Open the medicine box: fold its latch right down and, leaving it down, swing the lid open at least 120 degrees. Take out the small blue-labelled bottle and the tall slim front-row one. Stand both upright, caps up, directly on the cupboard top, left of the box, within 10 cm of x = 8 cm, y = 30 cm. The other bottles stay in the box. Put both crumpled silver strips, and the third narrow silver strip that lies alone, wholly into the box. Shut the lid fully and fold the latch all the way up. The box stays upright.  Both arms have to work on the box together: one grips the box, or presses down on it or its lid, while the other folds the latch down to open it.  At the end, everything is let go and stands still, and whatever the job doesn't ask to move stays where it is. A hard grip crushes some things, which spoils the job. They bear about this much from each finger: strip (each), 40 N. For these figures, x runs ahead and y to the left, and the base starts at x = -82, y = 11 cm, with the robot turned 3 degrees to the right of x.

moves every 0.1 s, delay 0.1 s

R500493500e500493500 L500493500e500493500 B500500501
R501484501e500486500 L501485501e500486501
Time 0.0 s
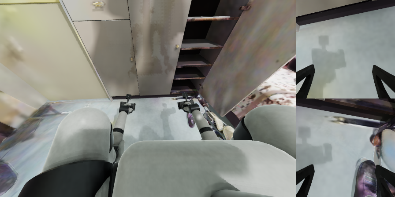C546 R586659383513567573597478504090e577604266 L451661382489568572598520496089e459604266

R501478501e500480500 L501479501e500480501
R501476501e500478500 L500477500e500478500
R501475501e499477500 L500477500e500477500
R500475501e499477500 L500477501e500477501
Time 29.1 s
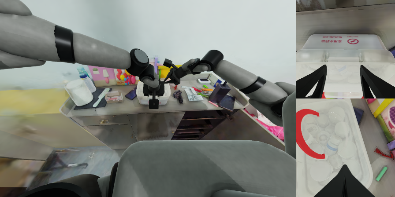C547 R523581359433571521526496596000e608553281 L505587336501593537400499505051e438500275

R507520491493501498500 L499499502501500500494
R507520492493502498500 L500499501501500500504
R507520491493502498500
R507520491494501498500 L500499502
R507520491493501498500 L499498502
R507520492493501498500 L500498502
R507520491493501498500 L500499501
R507520491493502498500
R507520491493501498500 L500498501
R507520491493501498500 L500498499508500500500
R507520491493501498500 L500498496516500499500
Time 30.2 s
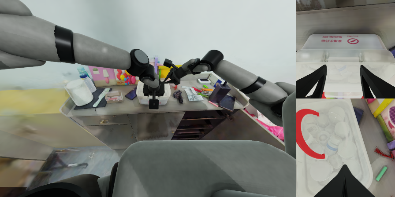C547 R523581359434572522526496596000e608553281 L506587336501592539400499505051e438500274

R506520491493501498500 L499499495518500499500
R506520491493501498500 L499499495518500499500
R506520490493501498500 L499500495518500499500
R506520491493501498500 L499499495518500499500
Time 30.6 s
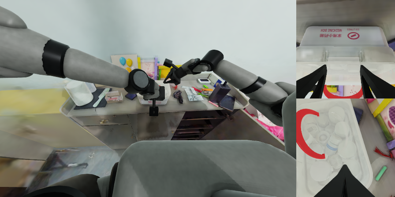C547 R523581359434572522527495596000e608553281 L506587335503578562400500505051e436499272

R506520491493501498500 L499500495518500500500
R506520491493501498500 L499500495518499500500
R506520491493501498500 L499500494518499500500
R506520491493501498500 L499500494518499500500
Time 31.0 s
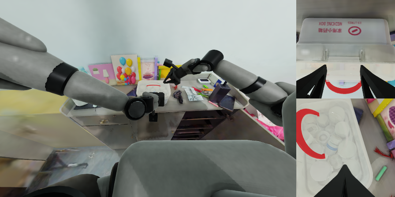C547 R523581359433572521526496596000e608553281 L505588334505559581400500505051e438502274

R507520491493502498500 L500501495518499500500
R508520492494502498500 L501502496518499501500e512526529
R508520492494502498500 L501501497510499501500e503520516
R507520492494502498500 L500501498
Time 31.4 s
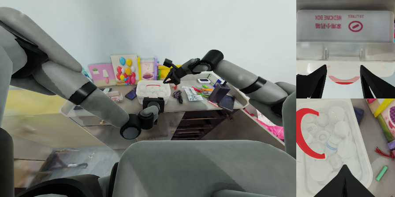C547 R523581358433571521526496596000e608553281 L505588332504537593400499504051e444508283

R508520493494502498500
R508520493494502498500
R508520493494502498500
R508520493494502498500
R508520493494502498500
R508520493494502498500
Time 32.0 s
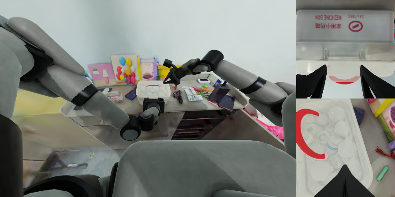C547 R523581358433571521526496597000e608553281 L505589332504536593400499504051e444510284

R508520493494502498500 L500499500500500500514
R508520493494502498500 L500499500500500500513
R508520493494502498500 L499500500500500500509
R508520493494502498500
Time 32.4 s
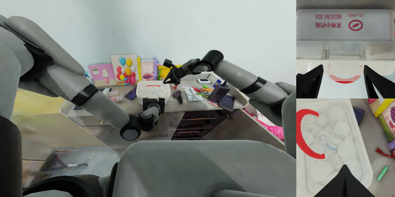C547 R523581358433571521526496597000e608553281 L505588332504536593400499504062e443509284

R508520493494502498500
R508519493494502498500
R507519493494502498500 L500491503493500500500
R508520493494502498500 L500482505485500501500
R508520493494502498500 L500471509484500500500
R508520493494502498500 L497472509484499500500e476480459
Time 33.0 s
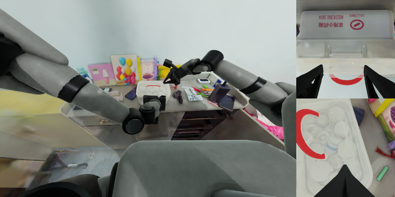C547 R523581358433571521526496597000e608553281 L506585333504549587400498505063e440503277

R508520493494502498500 L496486506484499500500e484490475
R508519493494502498500 L496497504485499499500
R508520493494502498500 L497503501491500500467
R507520493494502498500 L499497503499499499467
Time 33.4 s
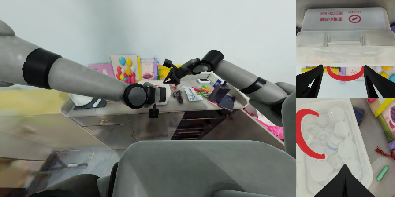C547 R523581358433571521526496597000e608553281 L506581334503566575400499505056e435498268

R507519493494502498500 L500499500500500500480
R508520493494502498500
R508520493494502498500
R508519493494502498500
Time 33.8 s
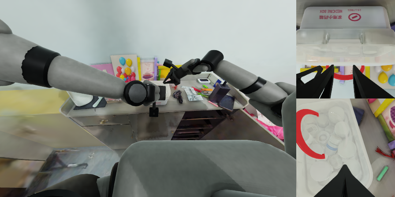C547 R523581358433571521526496597000e608553281 L506580335503567574400499505028e434498267

R507520493494502498500
R508520493494502498500
R508520493494502498500 L500502500500500500483
R508520493494502498500 L500505499500500500483
R508520493494502498500 L499509494500500500479
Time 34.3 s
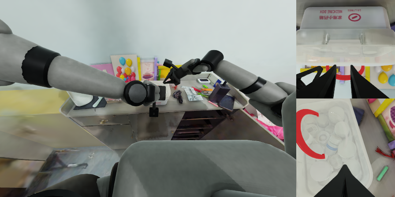C547 R523581358433571521526496597000e608553281 L506581335503567574400499505016e435498268

R507520493494502498500 L498510490500500500489
R508520493494502498500 L499514490e506499506
R508520493494502498500 L501517490e508501510
R508520493494502498500 L501520493
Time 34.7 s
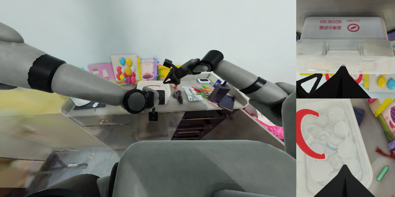C547 R523581358433571521526496597000e608553281 L505586331503567574400499505000e435499269

R507520493494502498500 L501517499
R508520493494502498500 L498513499
R508520493494502498500 L499510502
R508520493494502498500 L499509505
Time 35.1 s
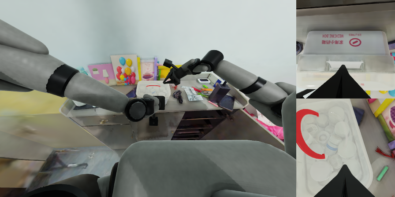C547 R523581358433571521526496596000e608553281 L506592330504567574400500506000e437502274

R507520493494502498500 L498510505
R508520493494502498500 L498508502
R508520493494502498500 L499505504e497508505
R508519493494502498500 L499504506e496509505
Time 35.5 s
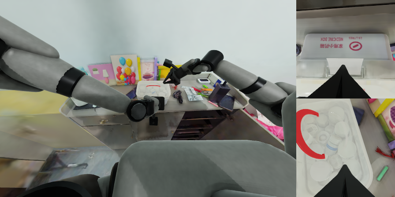C547 R523581358433571521526496596000e608553281 L506595332504567574400500506000e438504277

R507520493494502498500 L499504507
R508520493494502498500 L497501508
R508520493494502498500 L499500508
R508520493494502498500 L500499505
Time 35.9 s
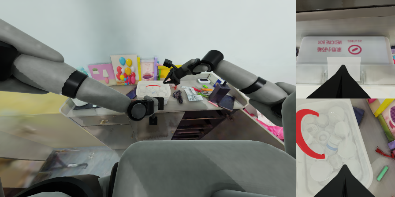C547 R523581358433571521526496596000e608553281 L505597333503567574400499505000e437506278

R508520493494502498500 L500498503
R507520493493502498500 L500498503
R507520493493501498500 L500498503
R507520493494502498500 L500498503
R507520493494502498500 L500498503
R507520493494502498500 L500498503
R507520492493501498500 L500498503
R506514494493501498500 L500496496508499499522
R504509497494502498500 L500494490515499499522
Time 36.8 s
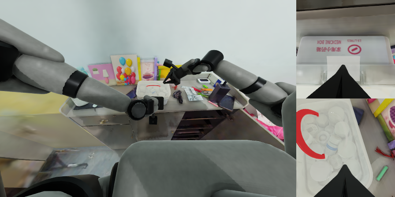C547 R523581358433571521526496596000e608553281 L505597334503566575400499505002e438507279

R502504498494502498500 L501495489517500499539
R501498499495501498500 L503497492516501499524e506520517
R506486499496500499500 L502498499517501500535e502527517
R510473498 L498501502516499500524
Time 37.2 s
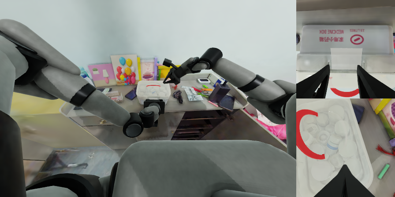C547 R523581358435574518528500596000e607551282 L506594332505544590400499506047e441512284

R521468496 L499503500509499500537
R528469493 L501501499502500499526e491513500
R524481491 L500500498499500499514e484511494
R524486490 L498499504
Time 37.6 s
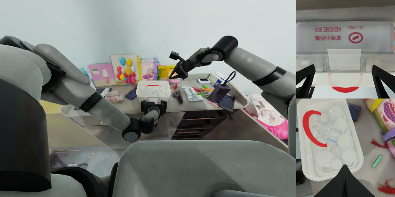C547 R532572358436574519529501596000e611545279 L505594333504534594400498504088e441519287

R529488488 L500498508
R527491489 L501496510
R526498493496505498514 L500498508e489508495
R524502493493508497506 L499497508e487509494
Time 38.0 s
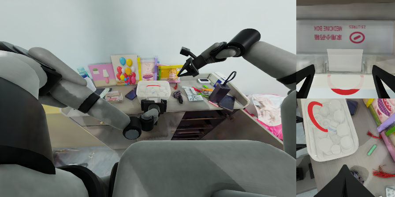C547 R543568355436575519530501595001e616540272 L506594335504534594400499505089e438521286

R524506496491512496507 L499498505
R524506501491514496500 L500498502
R521508503491515496506e498493502 L502492502
R520508504491515496500e497494505 L502488501e492498493
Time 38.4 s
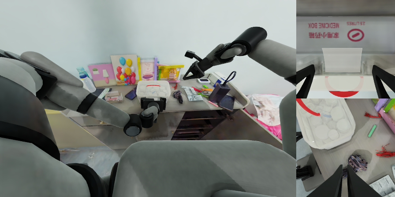C547 R552572354444580520546511588008e617538270 L505593338504534594400499504089e435522284

R516508504491514497506 L501484501e490496490
R516508506491514497505 L499481503
R515510505491514497507 L500478504
R514510504491514497505 L500475507
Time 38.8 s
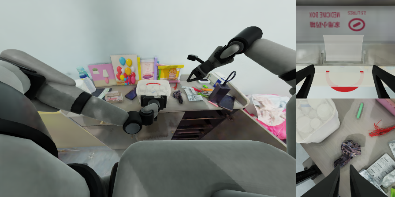C547 R561578356453586520565518574015e615538274 L506588338504536593400499505089e432520281

R515510504491514497506e492499512 L501472510
R515509506491515497505e491498512 L500472511
R516508506491515496507 L500471515
R514508506491514496505 L500471519499500500500
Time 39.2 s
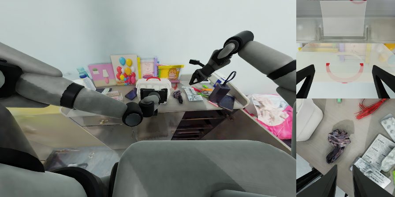C547 R568585358463591517580523555023e612540278 L506579342504535593400499504089e431514277

R512509505491513497506 L501472524496500500500
R514508504492513497500 L501473526495500500500
R509500504496508499500 L501481518497500500500
R508501504496507499505e494479504 L499486521496500500487
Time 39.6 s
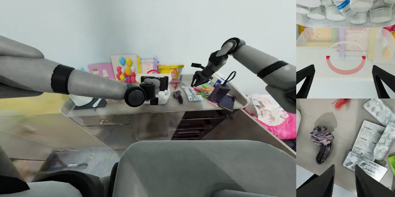C547 R574590360470595512590524536029e608540283 L507569351504540592400499505089e430509274

R509504503494509498505e490472506 L500487527493500500487
R511499505495510497500 L500483530494500500493e509489505
R510495510497510498505 L503488529494501500487e511492509
R508500508496509499500 L505491532494501500487
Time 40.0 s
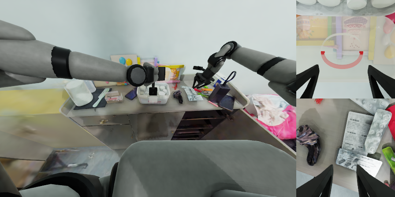C547 R580594360475597507595523521035e604534286 L505564362503548588400498504072e432506275

R508504505494509498500e483482511 L505490534495500499492
R507504504494508498500e482481511 L505500531493501499487
R504496508497508499500 L505505533492501500487
R502494508499507500500 L505505530493500500493
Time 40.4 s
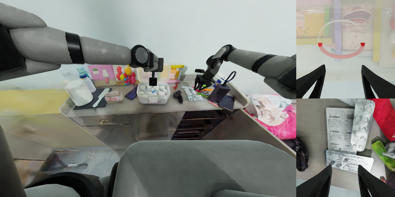C547 R584598361480598501598520507038e598530290 L506561376502555584400498504051e437506281

R503499503498505499505 L506508525494501499489
R502500502498503500505e487490506 L507509521495501499489
R500498502498502500500e487488506 L505510518495500499494
R498493505 L506507513496501499500
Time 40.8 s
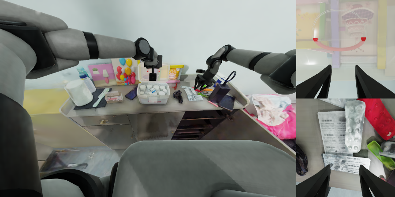C547 R586600362481598498598519499042e594528292 L506564387501561579400498503036e443509288

R497492505 L506506510498501499494
R499495502 L504506509498501499494
R498495502e491488501 L504505507
R498495501e489486501 L503503506
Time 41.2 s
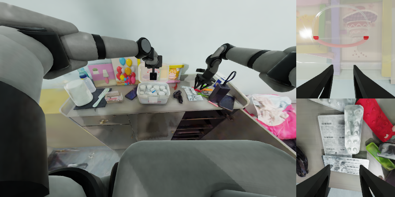C547 R586600362481598499598519498042e592526293 L507567391502564577400498503030e446512291

R498492504 L503503506
R496490506 L503503506
R499496501 L503503506
L503501504
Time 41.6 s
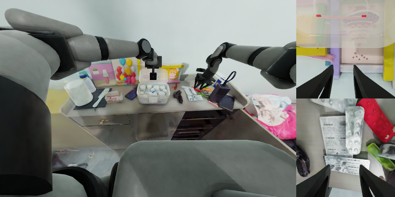C547 R586599363481598500598519498042e590524294 L507569394502564577400499503030e447513293

R500498500e493492501 L503500502
R499497501e494493501 L502498501
R500496502 L502498500
R501498501 L502498500
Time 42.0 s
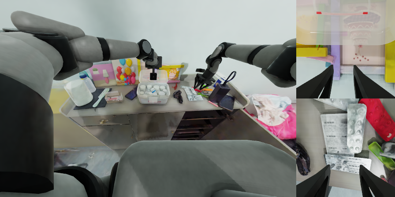C547 R586599363481598499598519499042e589523294 L507569394502564577400499504030e447514293

L502498500
L501498500
L501498500
hold
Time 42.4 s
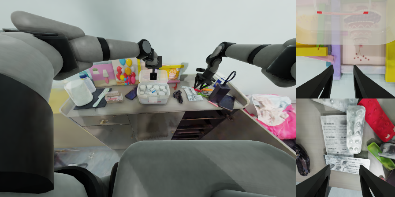C547 R586598363481598499598519499042e589522294 L507569394503564577400499504030e447514293

hold
hold
hold
R497499496 L498499496 B505497500
R495499493 L495499493 B508495500
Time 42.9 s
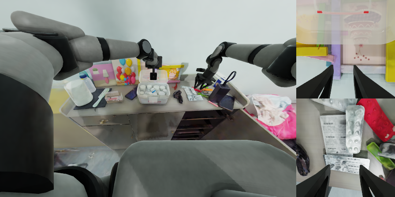C547 R586599363481598499598519498042e589522294 L508569394503564577400499504030e447514293

R494498491 L493500490 B512492500
R496496492 L490501491 B514491500
R495497491 L490502490 B515490500
R495497491 L490500490 B515490500
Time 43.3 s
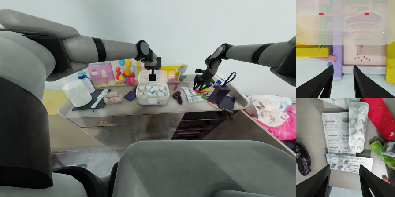C546 R581595365480598499598520499042e589516297 L504565396503564577400499505030e443509296

R495497491 L490501489 B515490500
R495497491 L490501490 B514490500
R497498494 L493501494 B511492500
R499498498 L496501497 B507495500
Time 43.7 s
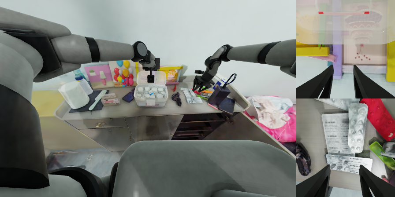C546 R582600359481598499598519499042e593519291 L505570390503563577400499505030e443513290

R500498499 L498502498
L498502498
L498502498
L498502498
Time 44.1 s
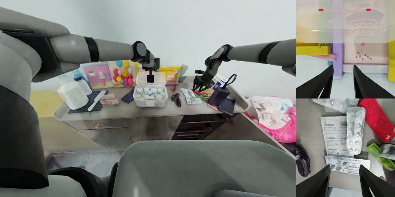C546 R583598360481598499598519499042e594516292 L505568391503563577400499505030e444511292

L498501498
hold
hold
hold
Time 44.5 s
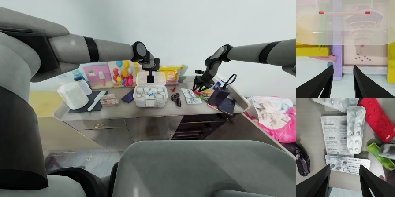C546 R583598360481598499598519499042e594516293 L505569391503564577400499505030e443510291

hold
R503500511 L498501491493497497500
R506500522 L497503483486494493500
R506503519 L496500480485494491500
R503510507e486508513 L496496481486494491500
R504509502e489504509 L495499480485494491500
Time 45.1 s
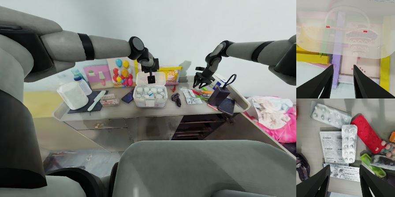C546 R585596367481598501598519499042e591519297 L504571384505577564401510496030e442510290

R505503502 L495500480485493491500
R499500502 L496499480486493491500
L496500479486494491500
R500502498 L496500480485494491500
